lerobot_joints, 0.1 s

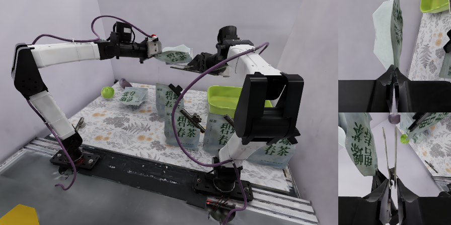R joints 10 69 73 -38 -26 96, 319 -139 336, 66 56 -50, -59 -3 -81, 12. L joints -36 83 79 -8 10 65, 383 29 363, 68 -70 -21, -45 -17 -88, 0. Camera -365 -186 576, 80 17 -57, 20 -98 -1
{"right_j1.pos": 9.7, "right_j2.pos": 68.9, "right_j3.pos": 73.4, "right_j4.pos": -37.8, "right_j5.pos": -26.3, "right_j6.pos": 95.6, "right_grip.pos": 13, "left_j1.pos": -36.4, "left_j2.pos": 82.5, "left_j3.pos": 78.7, "left_j4.pos": -8.3, "left_j5.pos": 9.7, "left_j6.pos": 65.3, "left_grip.pos": 0}

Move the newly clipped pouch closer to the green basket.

{"right_j1.pos": 9.7, "right_j2.pos": 68.9, "right_j3.pos": 73.4, "right_j4.pos": -37.8, "right_j5.pos": -26.3, "right_j6.pos": 95.6, "right_grip.pos": 0, "left_j1.pos": -36.4, "left_j2.pos": 82.5, "left_j3.pos": 78.7, "left_j4.pos": -8.4, "left_j5.pos": 9.7, "left_j6.pos": 65.3, "left_grip.pos": 0}
